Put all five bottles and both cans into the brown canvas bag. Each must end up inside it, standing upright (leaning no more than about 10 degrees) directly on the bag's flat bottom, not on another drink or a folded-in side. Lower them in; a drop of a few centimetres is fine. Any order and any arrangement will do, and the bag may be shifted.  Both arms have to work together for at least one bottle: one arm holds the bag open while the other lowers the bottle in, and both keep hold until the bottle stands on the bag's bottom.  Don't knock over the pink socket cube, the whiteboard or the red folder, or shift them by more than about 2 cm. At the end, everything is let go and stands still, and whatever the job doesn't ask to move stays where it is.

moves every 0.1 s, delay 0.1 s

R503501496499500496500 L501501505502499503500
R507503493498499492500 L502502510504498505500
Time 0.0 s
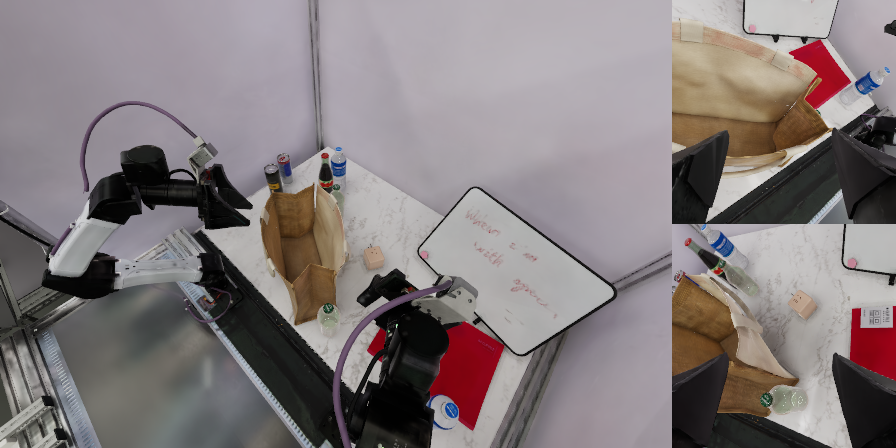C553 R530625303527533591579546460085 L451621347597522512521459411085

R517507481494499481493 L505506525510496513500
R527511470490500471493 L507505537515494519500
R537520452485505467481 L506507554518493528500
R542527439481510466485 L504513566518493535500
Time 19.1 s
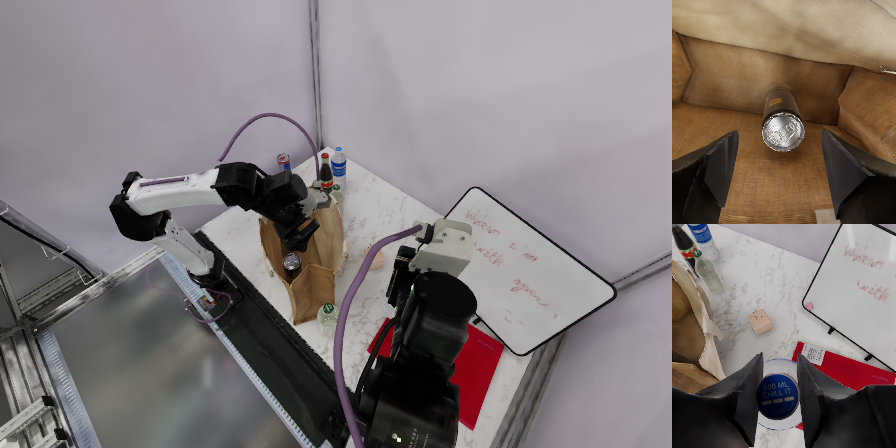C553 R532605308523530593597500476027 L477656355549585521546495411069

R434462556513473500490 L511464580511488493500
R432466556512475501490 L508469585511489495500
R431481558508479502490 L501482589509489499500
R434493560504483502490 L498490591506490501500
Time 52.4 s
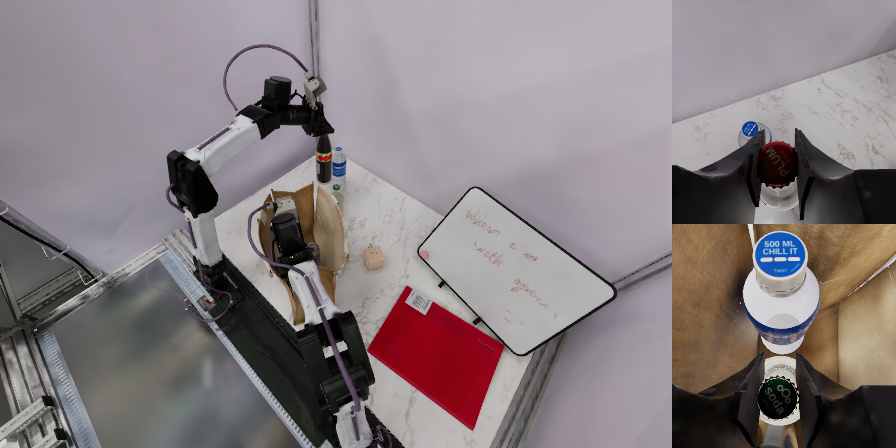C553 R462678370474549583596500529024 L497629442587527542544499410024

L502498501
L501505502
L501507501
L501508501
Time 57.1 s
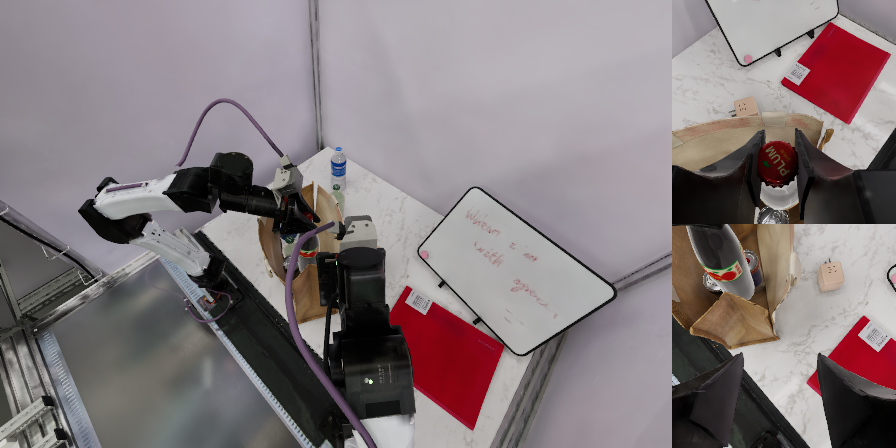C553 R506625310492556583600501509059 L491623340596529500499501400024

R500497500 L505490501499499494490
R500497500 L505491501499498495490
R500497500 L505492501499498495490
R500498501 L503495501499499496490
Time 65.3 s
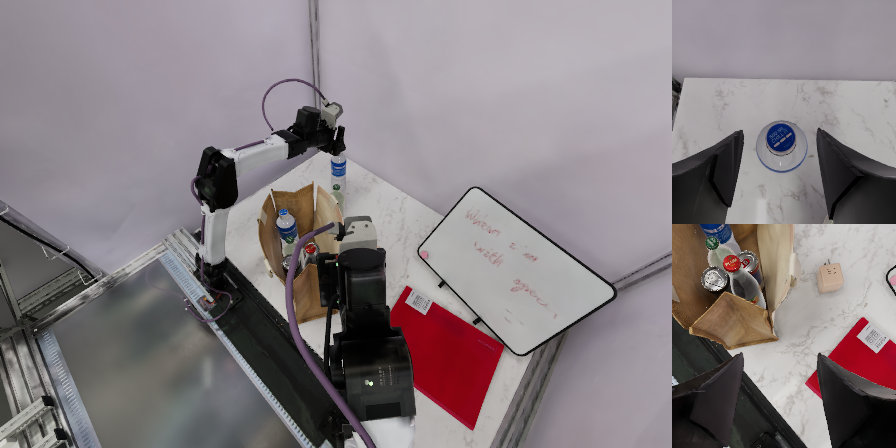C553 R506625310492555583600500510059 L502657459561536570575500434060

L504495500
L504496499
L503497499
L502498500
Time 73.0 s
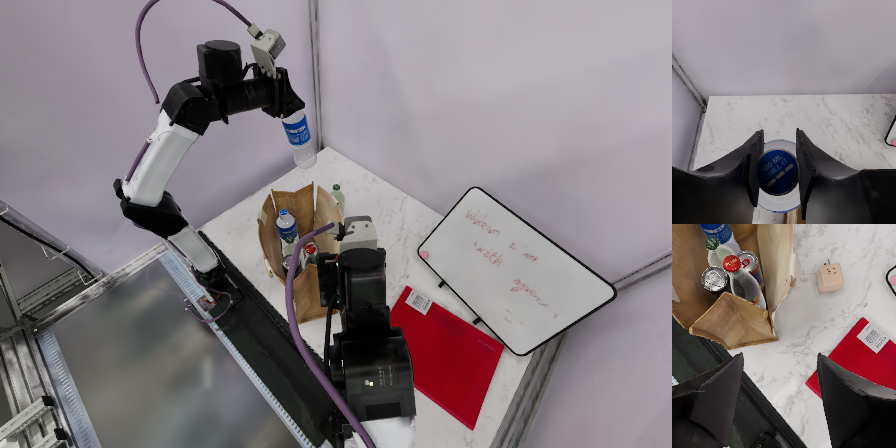C553 R506625310492555583600500510059 L476587406569517570571498430026

L489542419489532515490
L504562418487539521490
L520573423488545525490
L530578427491549527490
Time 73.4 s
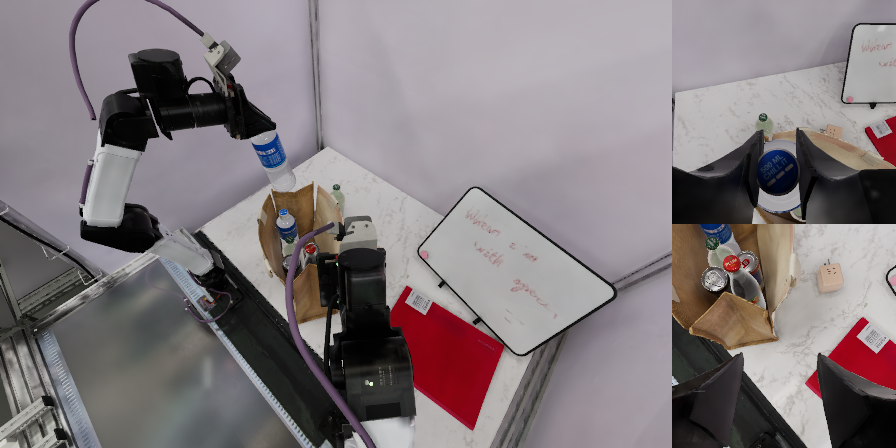C553 R506625310492555583600500510059 L466587379585521548550497413026

L533573432495551524490
L531564433498553520490
L527554434500553514490
L524548434501554510490
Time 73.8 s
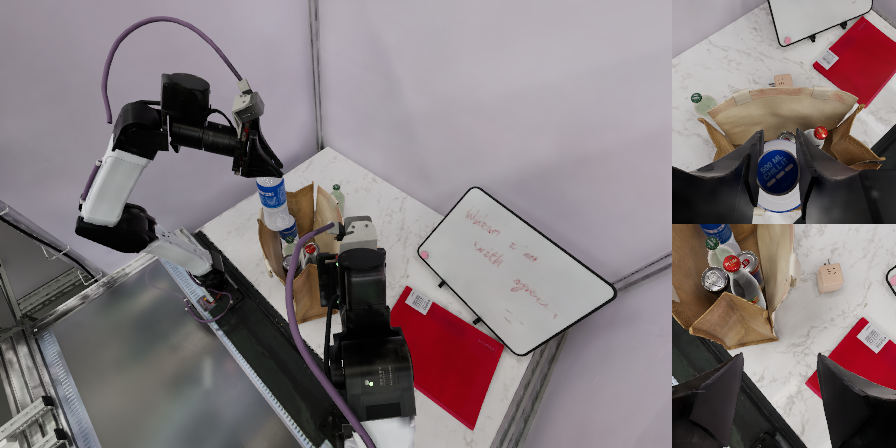C553 R506625310492555583600500510059 L472602359592539506508498400026

L521546438500552507490
L518544441500550505490
L516541446498547503490
L514538449497545500490
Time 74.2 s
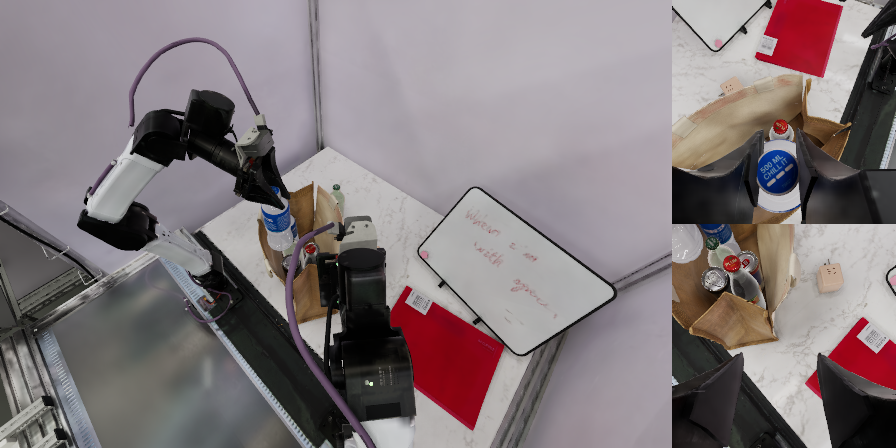C553 R506625310492555583600500510059 L475610343585542468464501407026

L511536452496542498490
L508536453494541497490
L506540458493536497490
L503544463493532498490
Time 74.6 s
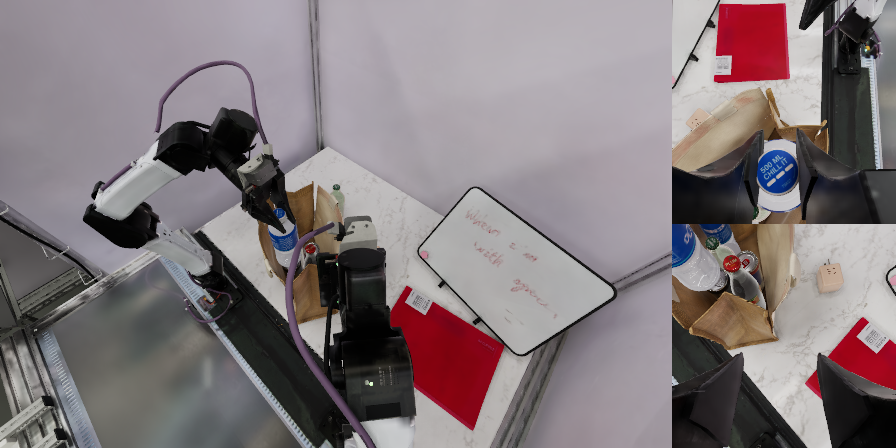C553 R506625310492555583600500510059 L476617331571539442436503423026

L502542473493524499490
L498533480494517500490
L496520484494513499490
L496512486495511499490
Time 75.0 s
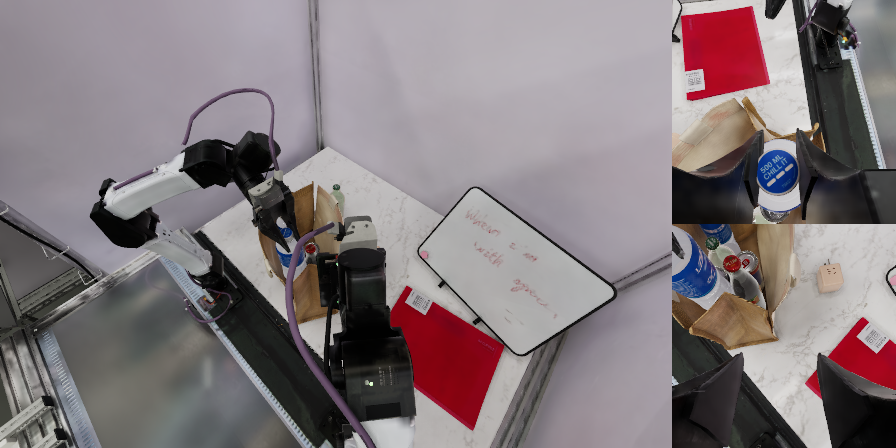C553 R506625310492555583600500510059 L478626326562537431425502434026

L496510487495510500490
L497513488495510502490
L498515489495509503490
L498515489495509503490
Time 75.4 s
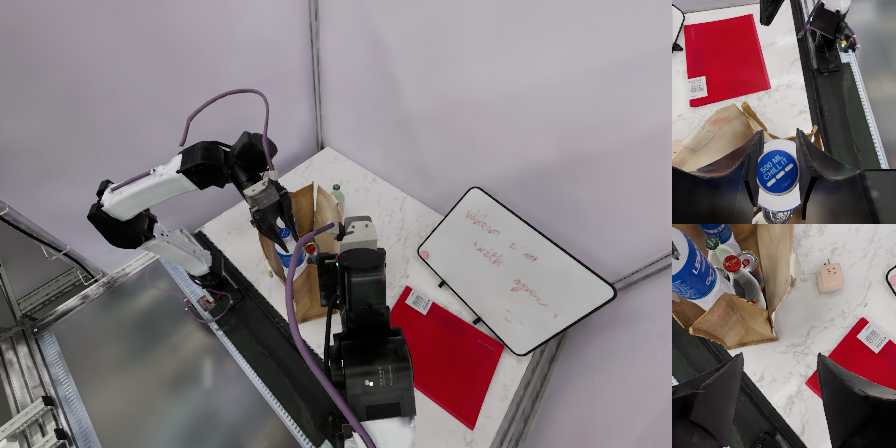C553 R506625310492555583600500510059 L478625325562535430424505435026

L498514490496508504490
L498509492496506503490
L498505494496505503490
L498504496497503503490
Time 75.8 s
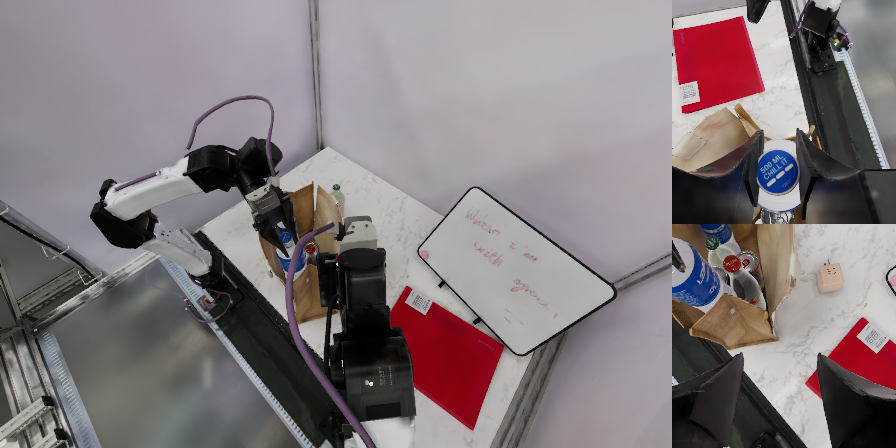C553 R506625310492555583600500510059 L478628324558534426421504439026

L498503497497502503490
L497502499498500503490
L497502499499500503490
L497502500
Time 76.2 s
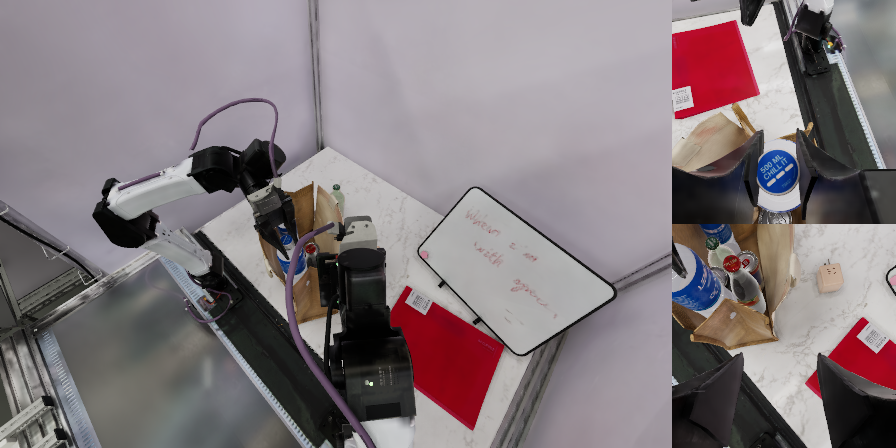C553 R506625310492555583600500510059 L478629323556533424419502442026

L498502500
L498502500
hold
hold
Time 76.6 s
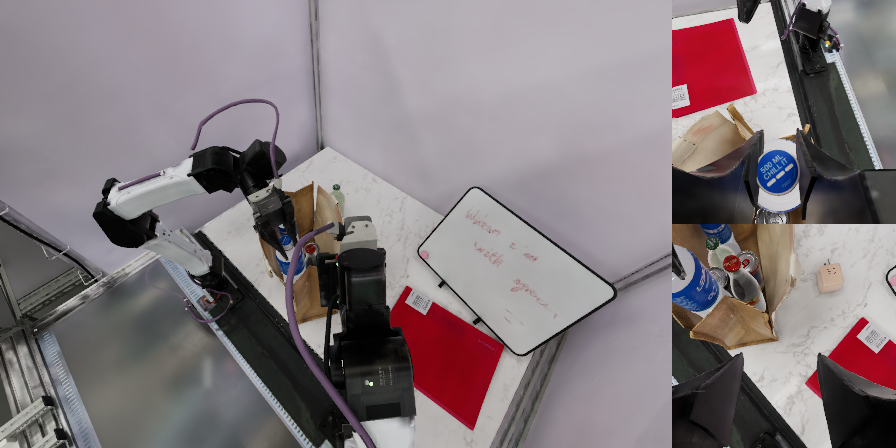C553 R506625310492555583600500510059 L477629323555534424419501442026

hold
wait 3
L500505500
L501511500
L501525500
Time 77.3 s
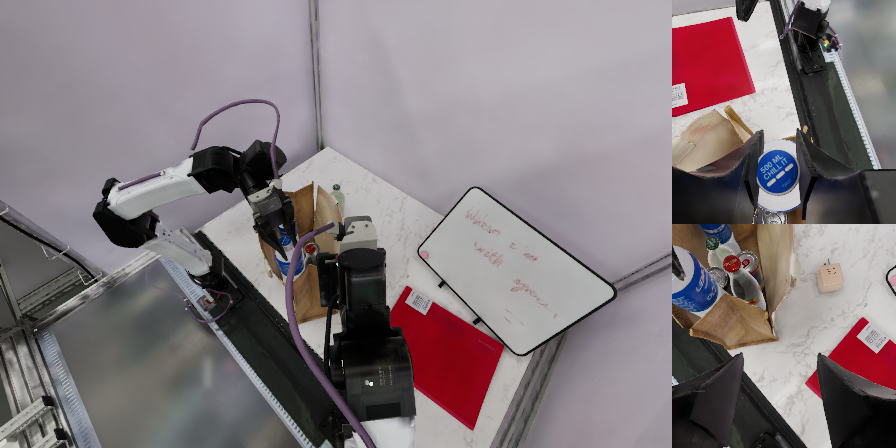C553 R506625310492555583600500510059 L477630323555534424419500442026

L500537500
L500542501501499497490
L500540503501499495490
L502538504502499494490
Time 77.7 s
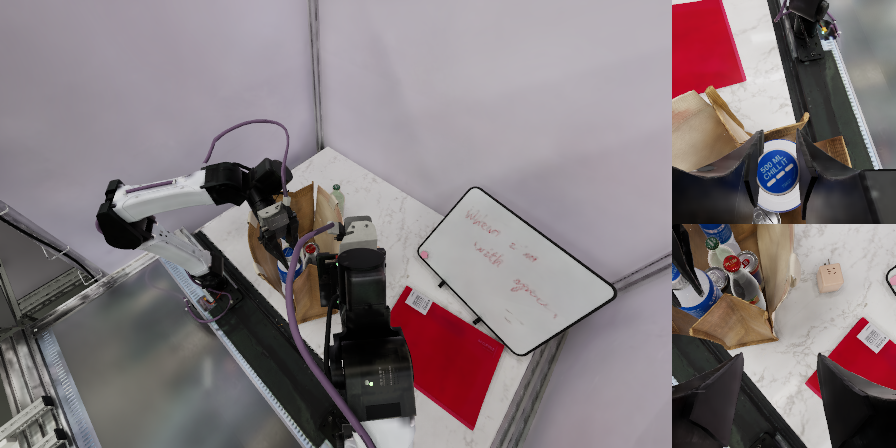C553 R506625310492555583600500510059 L476643322553536423419495442026

L503538504502499494490
L503539501501500494490
L503540500501499495490
L502534499501499496490
